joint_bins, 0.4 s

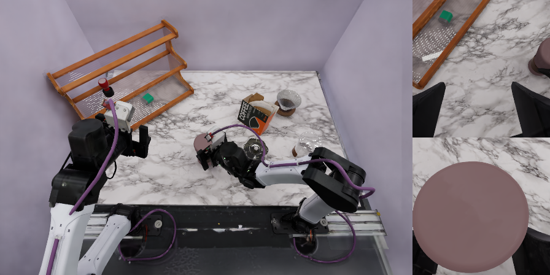R joints 57 94 37 37 15 5, 267 36 79, 70 61 -36, 66 -75 1, 80. L joints -9 38 58 -45 6 6, 225 257 280, 87 -24 -43, -29 -95 -5, 89. Camera -112 44 852, 49 -1 -87, -1 -100 0

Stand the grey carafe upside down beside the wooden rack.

127 129 127 130 126 128 110 128 129 129 127 128 128 254
